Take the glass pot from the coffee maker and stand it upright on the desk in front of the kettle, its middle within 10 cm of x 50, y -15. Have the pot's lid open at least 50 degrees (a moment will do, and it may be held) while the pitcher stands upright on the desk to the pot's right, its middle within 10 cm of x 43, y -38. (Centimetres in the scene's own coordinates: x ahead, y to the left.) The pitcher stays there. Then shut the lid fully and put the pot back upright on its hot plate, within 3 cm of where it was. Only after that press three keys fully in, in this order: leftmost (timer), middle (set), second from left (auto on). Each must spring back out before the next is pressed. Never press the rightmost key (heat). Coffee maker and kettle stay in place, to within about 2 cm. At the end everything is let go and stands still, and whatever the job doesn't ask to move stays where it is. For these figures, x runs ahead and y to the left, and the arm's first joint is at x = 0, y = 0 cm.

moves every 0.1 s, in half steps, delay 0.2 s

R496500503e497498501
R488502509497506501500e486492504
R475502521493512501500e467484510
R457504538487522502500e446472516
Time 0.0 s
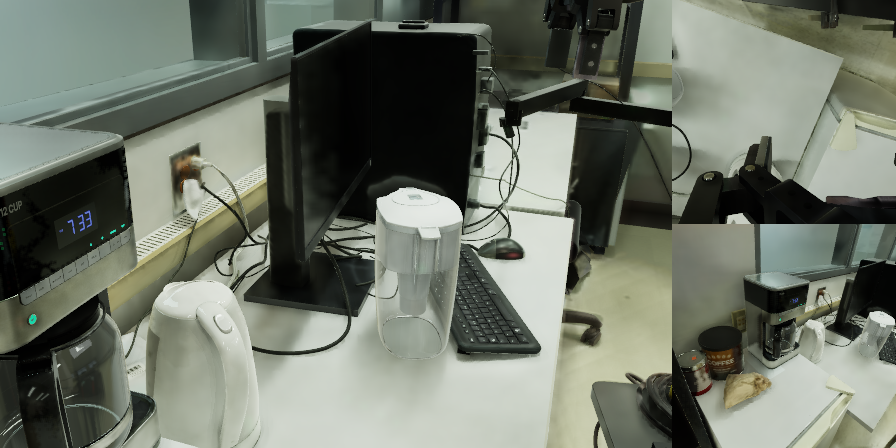C521 R561529416495600495499495400088e670470364

R437504557482532504500e419462524
R423508579479540505500e392456532
R411516602480548503500e368454538
R403526625478556502500e345456546
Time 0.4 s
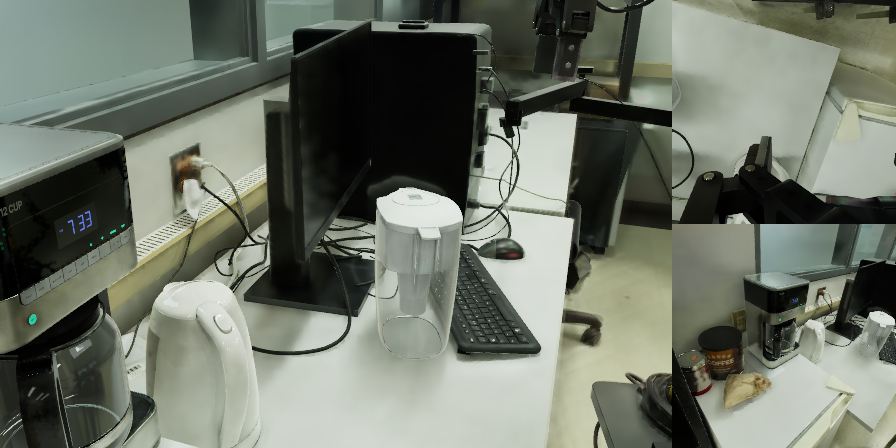C521 R556531421493599489488488401088e663468367

R398536650481562501500e327464554
R399548673485568499500e313476565
R405560696488572496500e303492573
R416572714494576494500e296510578
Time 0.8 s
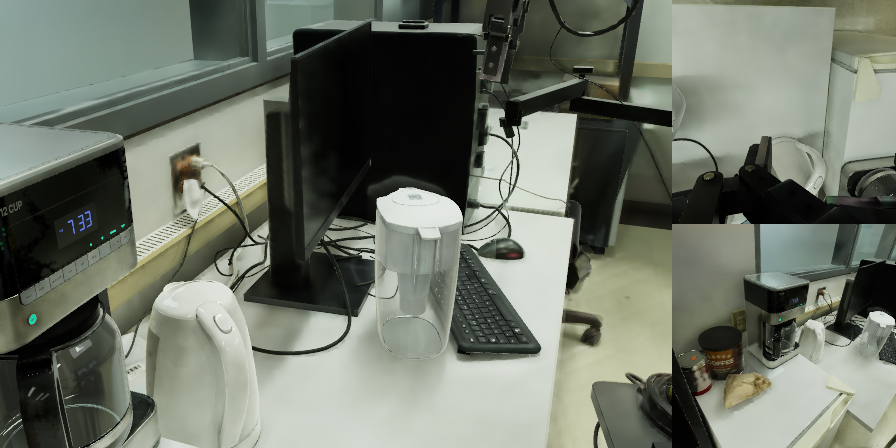C521 R544536439486597482461478410088e644463373

R425582730498578495500e293530584
R440590741504578493500e297550590
R453598745509574491500e302572593
R466598743516570488500e312590591
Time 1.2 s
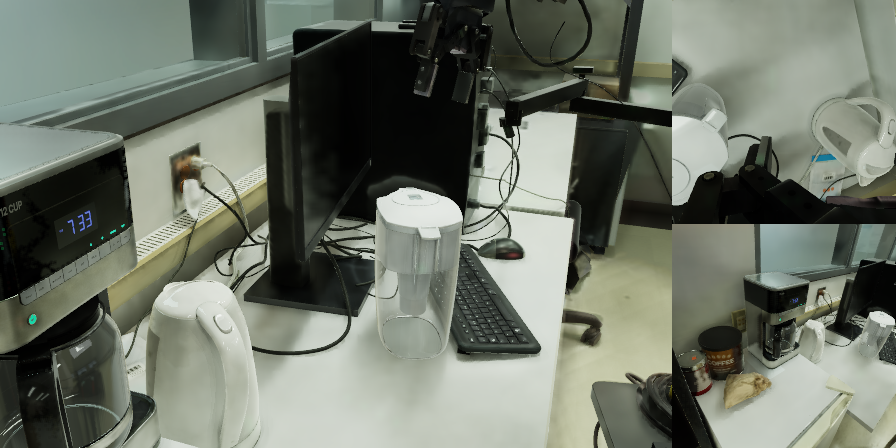C521 R536548469480597486430476433088e620465383

R474598736521566486500e324608589
R482598727524560486500e339622588
R490596715526554485500e357632584
R496592700528548486500e375638580
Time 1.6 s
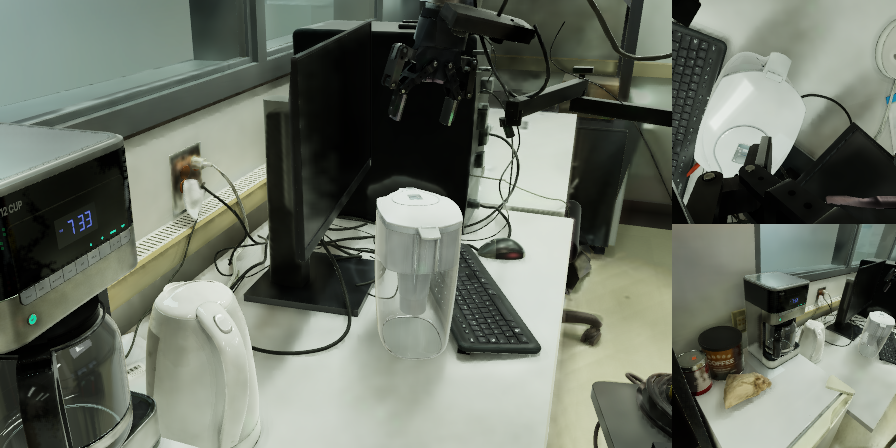C521 R534564502482598500410483459088e596476394

R497588682530540487500e395640573
R496582659529534488500e412636566
R492574637526528489500e428630557
R490564615524522490500e446618550
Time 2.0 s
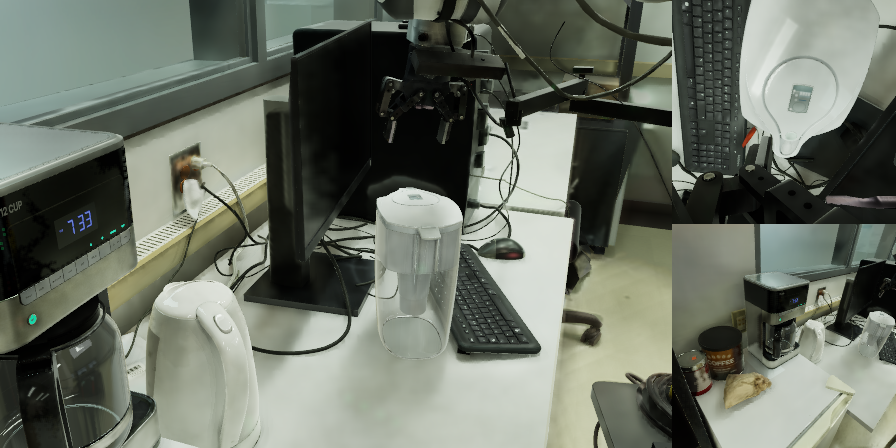C521 R536578527489598515403493479088e581492404

R489552596521516491500e459602542
R489540576517512493500e472582535
R488524555513508498500e484560525
R489508537509506500500e492538519
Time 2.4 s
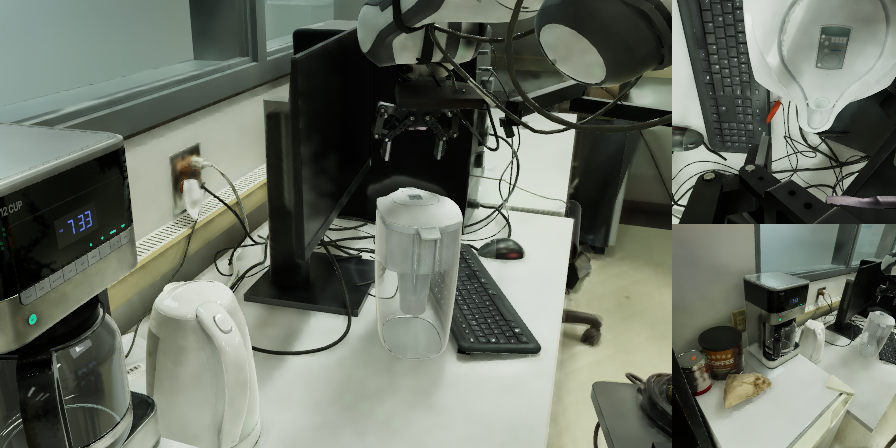C521 R536588540497597525401500487088e573505409

R490498527506504501500
R492492519
R491490516
R494492515
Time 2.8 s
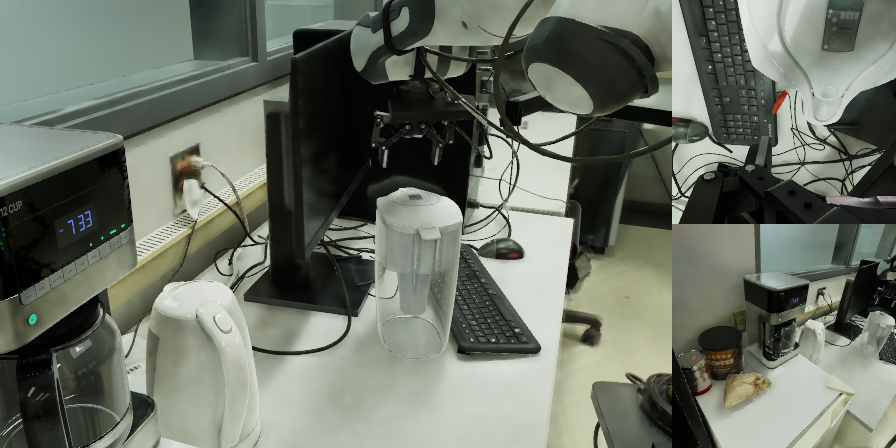C521 R536590543498596528401502489088e572510411

R493494512
R496496512
R496500507
R498500504
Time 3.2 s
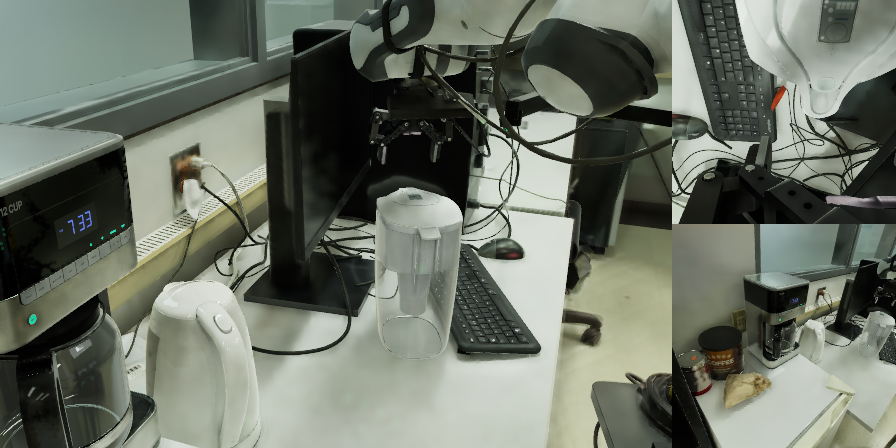C521 R535589544498596529401501490088e572511411

hold
hold
hold
hold
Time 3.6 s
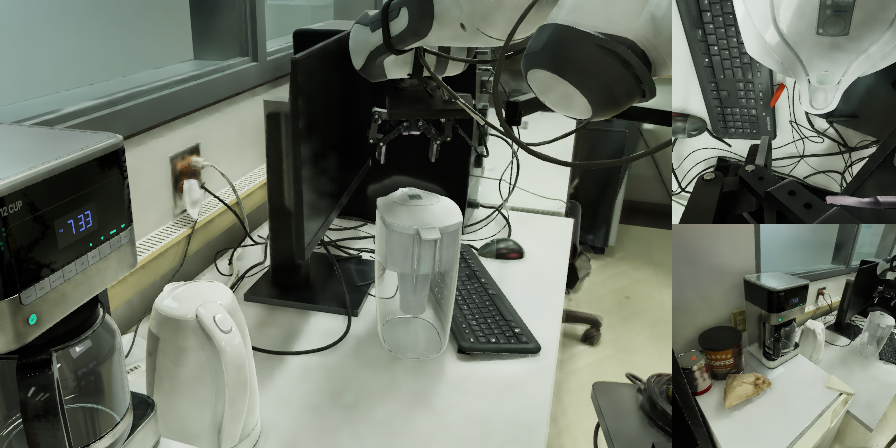C521 R535589545497596529401501490088e572511412

hold
R502524505498500499486
R501550514498500499486
R499574522498500499480
R499586527499498502491
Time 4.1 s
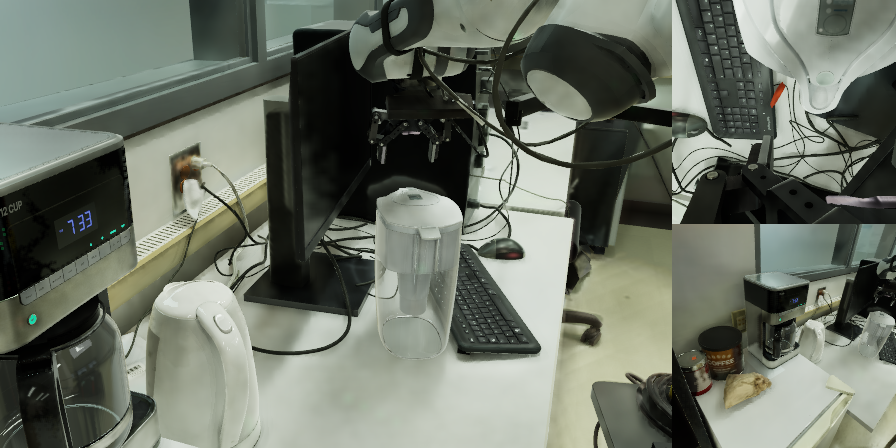C521 R535590545498596529400501490075e572513413

R496570525502498501492
R494558524
R490546522
R487538520
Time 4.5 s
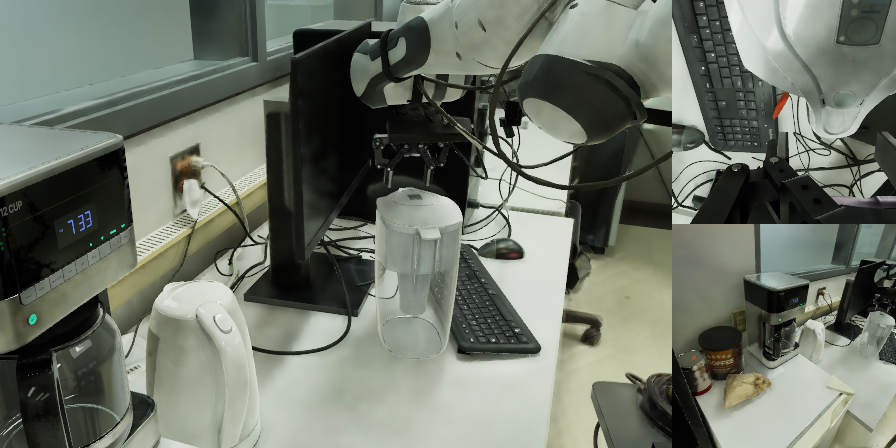C521 R536602548499596528400502491065e572519416

R489526517
R491524516
R491522513
R491520513
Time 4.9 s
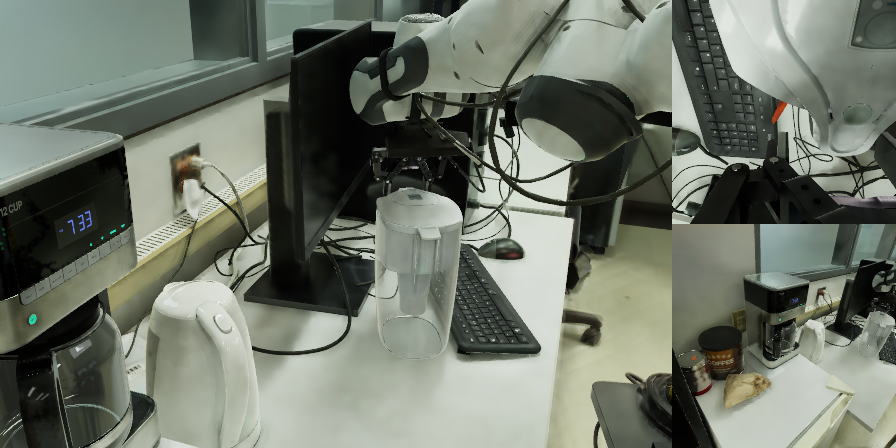C521 R536607550499596529401502490065e572523419

R492520511
R492516511
R493516510
R492516511
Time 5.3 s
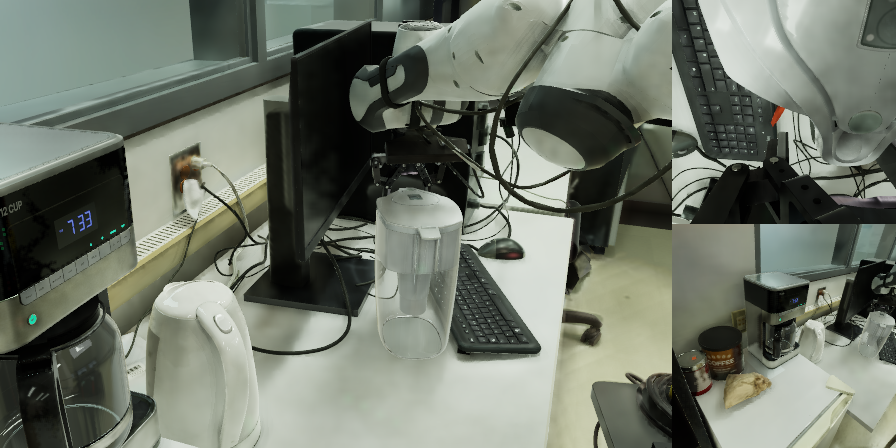C521 R536610551499596529401502490065e573526420

R493514510
R493510510
R492506507
R493502505
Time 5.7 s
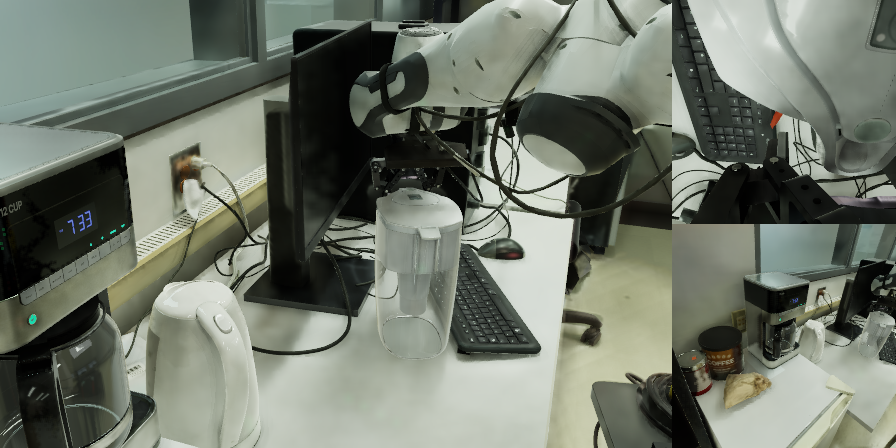C521 R536612551499596529401502490065e573527421

R493500505
R493500505
R494500503
hold
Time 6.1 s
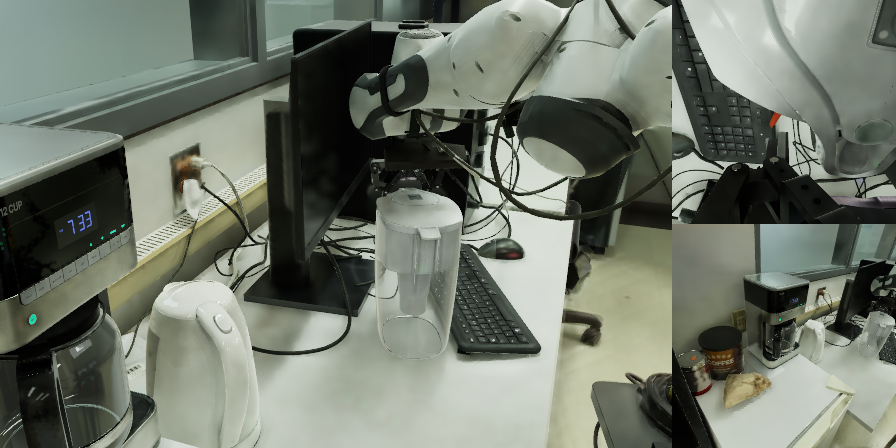C521 R535612552498596529401501490065e573528421

hold
hold
hold
hold
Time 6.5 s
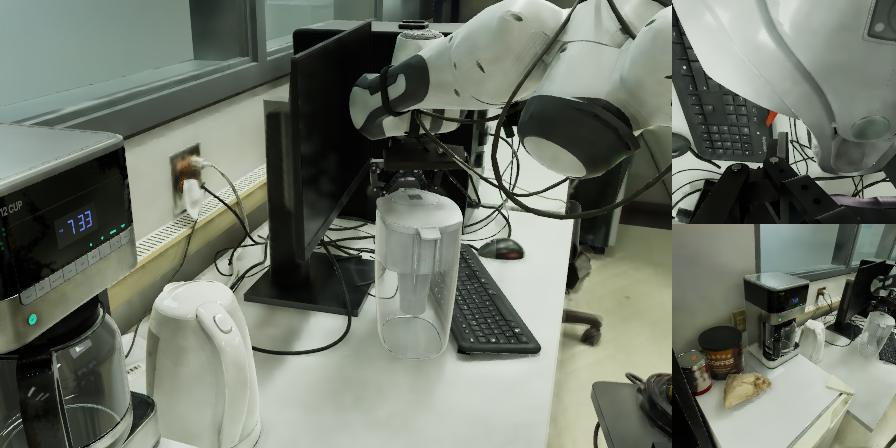C521 R534613552497596529401500489065e574528422

R503500499498500499460
R503500499498500499460
R503500499498500499460
R502500496498500499460
R502500496498500499460
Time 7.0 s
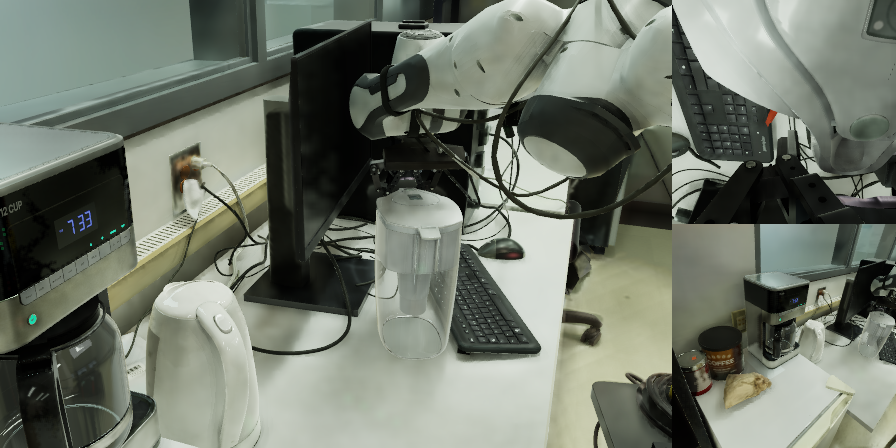C521 R534613552497596529401500489042e574528422

R502500496498500499466
R502500496498500499466
R502500496498500499466
R502500496
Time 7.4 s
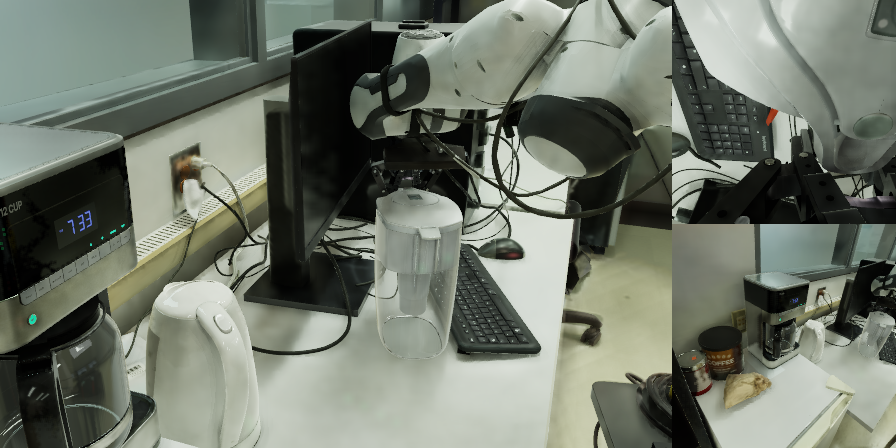C521 R534613552497596529401500490034e574528422

R502500496
R502500496
R502500496
R502488496
R502474496
R500476491
R499476486
R498478478498500499490
R497478471
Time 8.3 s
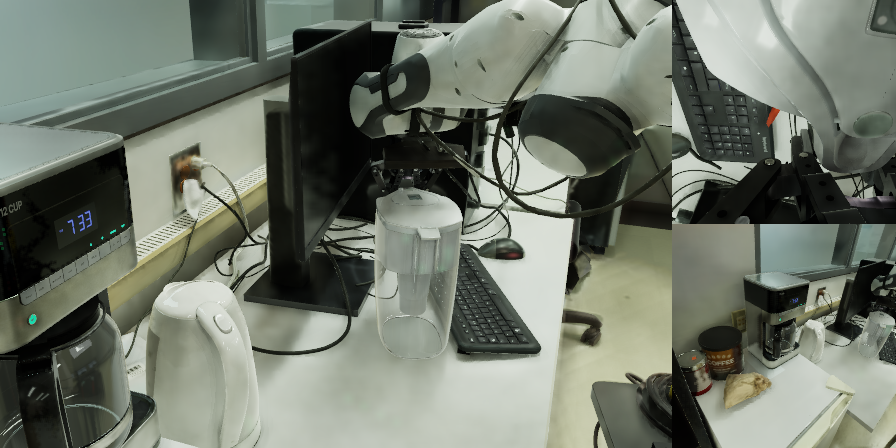C521 R534612552497596529401500490034e574528422

R499480463496500500490
R499482456
R499486447493500501490
R500488441491500500490
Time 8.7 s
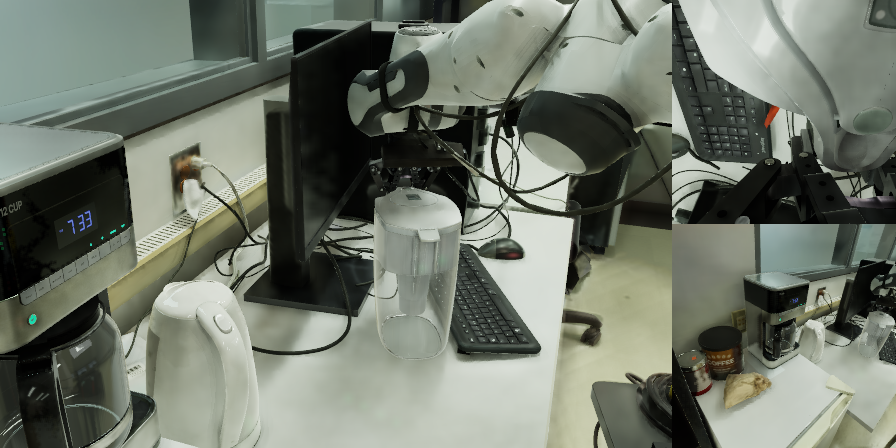C521 R533611550498596528401501489034e573526421

R499488436491500500490
R499490431491500500490
R500490425491500500490
R502492421491500500490
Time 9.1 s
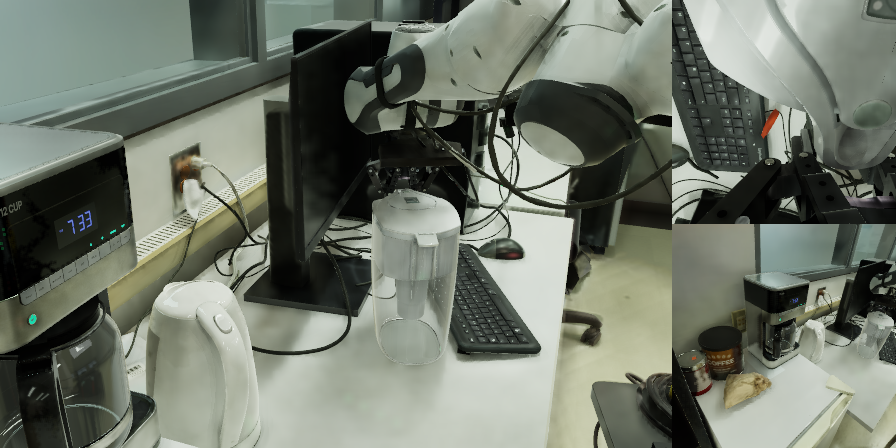C521 R532611545498597525401500490034e571523417

R502492417489500499490
R504492413489500499490
R503492411489500499490
R506490410489500499490
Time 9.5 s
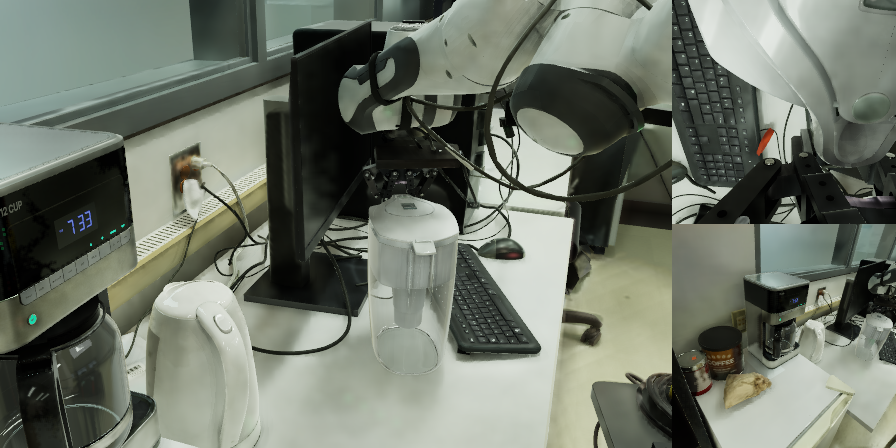C521 R530611537498598521401501490034e569519413

R506490410489500499490
R507490408488500501490
R507490408488500501490
R507490408488500501490
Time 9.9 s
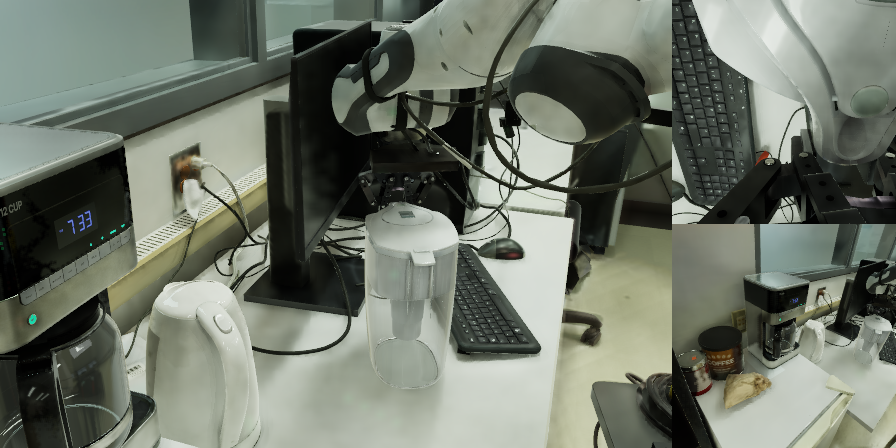C521 R529611527499599517401501489034e567515407

R507490408488500501490
R506490410488500501490
R509496421490502501490
R509502432493502501490
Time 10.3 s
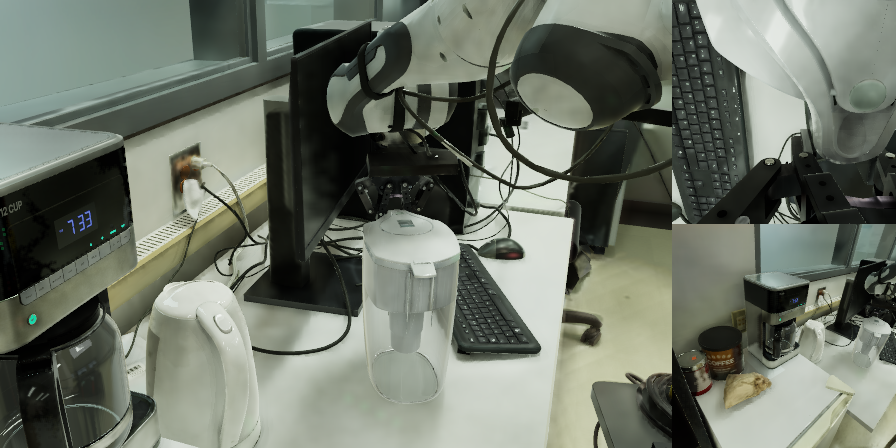C521 R527612517500599512401501489034e566511402

R513502450495502502532
R513500464497502501532
R513498473497502501532
R510494481499502502525
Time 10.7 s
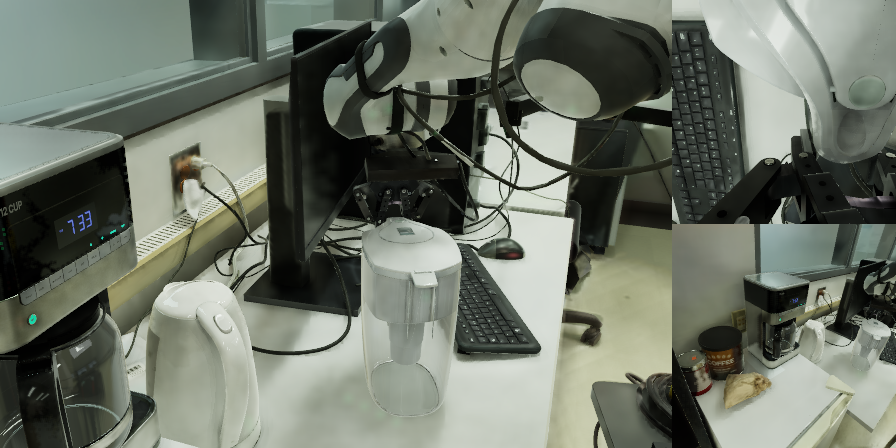C521 R527613511500600509401501488041e565508399

R511492488501502503515
R512490491501504503506
R510490494
R506490497
